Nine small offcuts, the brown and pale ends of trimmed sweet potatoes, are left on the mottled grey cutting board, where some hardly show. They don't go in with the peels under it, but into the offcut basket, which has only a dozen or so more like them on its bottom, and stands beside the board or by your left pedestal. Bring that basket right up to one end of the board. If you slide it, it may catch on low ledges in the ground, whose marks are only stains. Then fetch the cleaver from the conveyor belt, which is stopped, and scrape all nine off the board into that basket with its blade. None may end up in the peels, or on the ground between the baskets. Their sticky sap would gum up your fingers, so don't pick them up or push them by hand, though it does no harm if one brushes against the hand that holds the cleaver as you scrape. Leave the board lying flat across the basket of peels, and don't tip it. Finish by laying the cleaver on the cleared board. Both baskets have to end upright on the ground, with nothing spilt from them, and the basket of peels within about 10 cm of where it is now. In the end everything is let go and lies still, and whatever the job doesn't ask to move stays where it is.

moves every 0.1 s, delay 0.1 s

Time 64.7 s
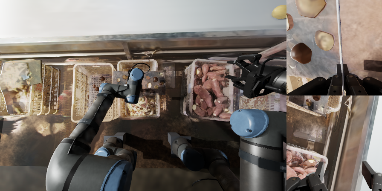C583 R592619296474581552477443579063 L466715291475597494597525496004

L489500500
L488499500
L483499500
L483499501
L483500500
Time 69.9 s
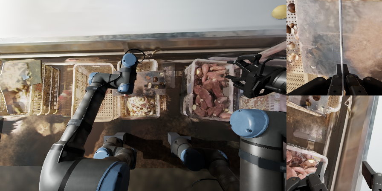C583 R592619296474581552477443579063 L467698302477597493597524503004

L613511485500495501497
L598511480500496501497
L576509480
L549506485499498501497
L522502492
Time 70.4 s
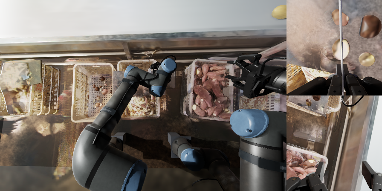C583 R592619296474581552477443579063 L511703295476597492596525509004

L506500498
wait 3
L501506499
L501512499499500500497
L501517499498500500497
L500514499
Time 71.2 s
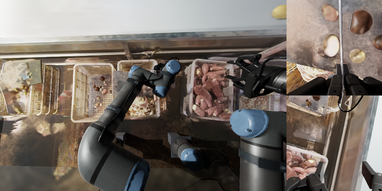C583 R592619296474581552477443579063 L515706294475596490596526510004

L500514499498500499497
L500515499498499499497
L500518499
L500514499498499500497
L500511499
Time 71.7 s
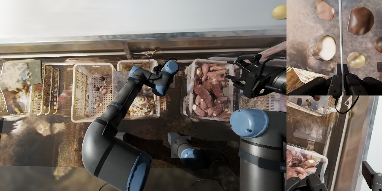C583 R592619296474581552477443579063 L515712294476596487596525510004

L500509499
L500508500
L499508500
L499504499
L500501499499500500497
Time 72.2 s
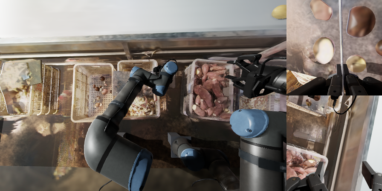C583 R592619296474581552477443579063 L515715294476596486596525510004

L499499499
L498499500
L491500500500501500497
L486500499500503500497
L482499498500504500497
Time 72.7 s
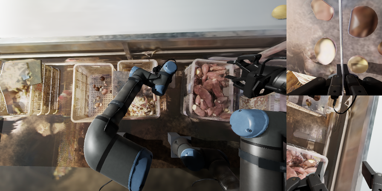C583 R592619296474581552477443579063 L512715294476596486596525508004

L483498499500504500497
L489498499
L489499500500502500497
L488499499500502500497
L482499499500503500497
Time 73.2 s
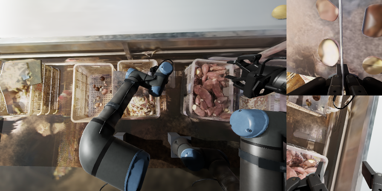C583 R592619296474581552477443579063 L506715294475596486597525504004

L483499499500503500497
L483499499500504500497
L483499499500504500497
L482499499501504500497
L489499500
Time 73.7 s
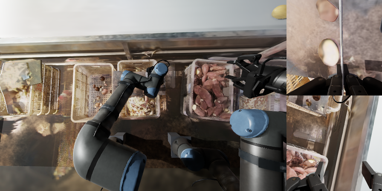C583 R592619296474581552477443579063 L500715293475596487597525498004

L489499499
L488499499
L483499499
L483498500
L483498500500501500497
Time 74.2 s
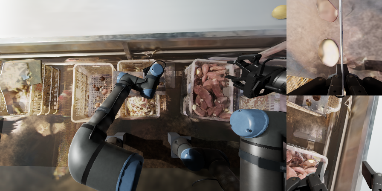C583 R592619296474581552477443579063 L494715293474596488597525497004

L483499499
L483499499
L487499499
L487499500
L487499499
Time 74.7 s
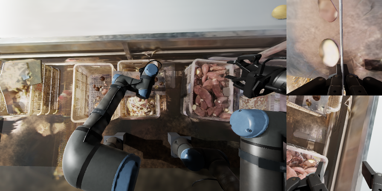C583 R592619296474581552477443579063 L487715293474596488597525496004

L483499499
L483499499
L483499500
L483499500
L483499500
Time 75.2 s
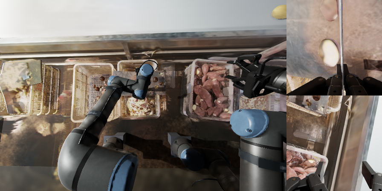C583 R592619296474581552477443579063 L479715293474596488597525496004

L487499499
L487499499
L486499499
L483499499
L483499499
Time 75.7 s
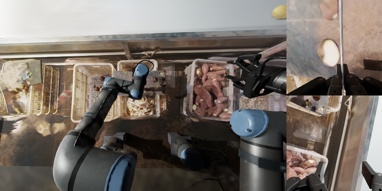C583 R592619296474581552477443579063 L472715293474596488597525496004

L483499499
L483499500
L483499500
L488499500
L487499499
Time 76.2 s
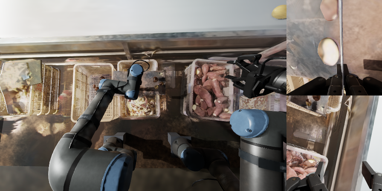C583 R592619296474581552477443579063 L466715293474596488597525496004

L487499499
L482499499
L483499499
L483499499
L483499499
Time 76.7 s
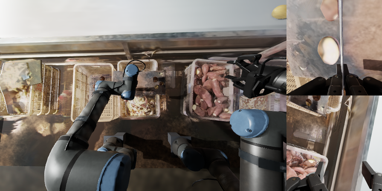C583 R592619296474581552477443579063 L459715293474596488597525496004

L483499500
L487499500
L488500499
L487500499
L483499499
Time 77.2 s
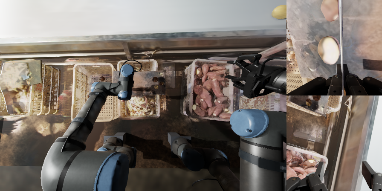C583 R592619296474581552477443579063 L452715293474596488597525496004

L483499500
L483499499
L483499499
L483499499
L487499499
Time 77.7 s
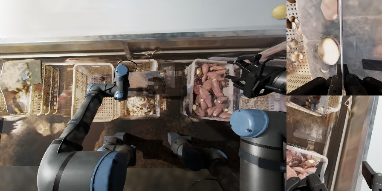C583 R592619296474581552477443579063 L445715293475596488597525496004

L487500499
L486499499
L483499499
L483499499
L483499499
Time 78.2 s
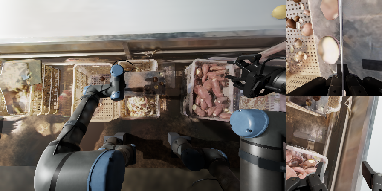C583 R592619296474581552477443579063 L439715292475596488597525496004

L483499499
L483499499
L488499500
L488499500
L487499499
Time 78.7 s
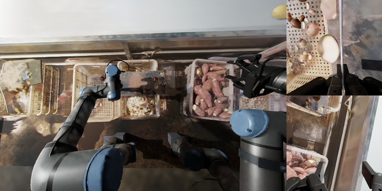C583 R592619296474581552477443579063 L432715292475596488597525496004

L483499499
L483500499
L483499500
L483499499
L483500499
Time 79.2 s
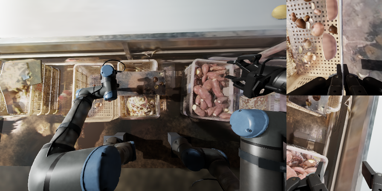C583 R592619296474581552477443579063 L424715292475596488597525496004

L488500499
L493480499
L498461499
L497444500
L497445501
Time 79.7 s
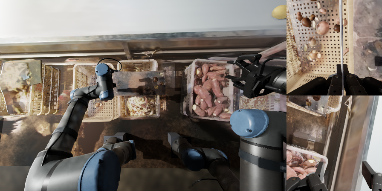C583 R592619296474581552477443579063 L421704292475596488597525496004

L497464500
L499484500
hold
hold
hold
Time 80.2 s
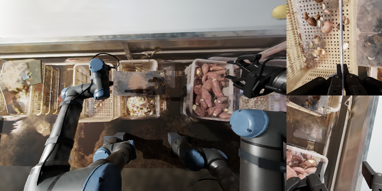C583 R592619296474581552477443579063 L420696292475596488597525496004

hold
hold
hold
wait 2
L506499504
L525499514
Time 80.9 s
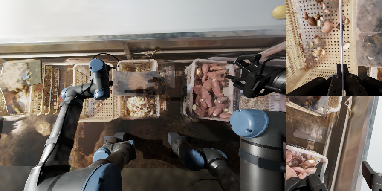C583 R592619296474581552477443579063 L421696292474596488597525496004

L554500528501500499497
L586502538
L613503539501499498497
L636505532
L652508518500498498497
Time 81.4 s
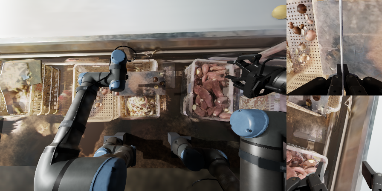C583 R592619296474581552477443579063 L454696305476596490597524497004

L601507507
L605508495
L612511482499498501497
L602509484
L589510475
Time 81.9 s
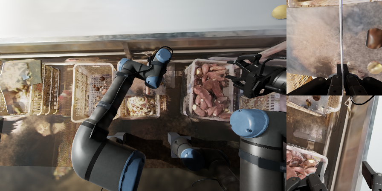C583 R592619296474581552477443579063 L514699303477597489597524500004

L583510470499499501497
L599512461
L561509472499499502497
L527505486
L507502497
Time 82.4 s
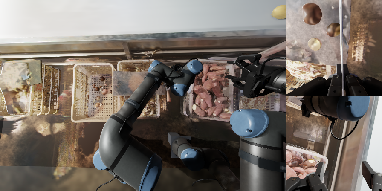C583 R592619296474581552477443579063 L543703291475596488597525501004

hold
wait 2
L499507500
L498513499498501500497
L498517499
L498515499497501500497
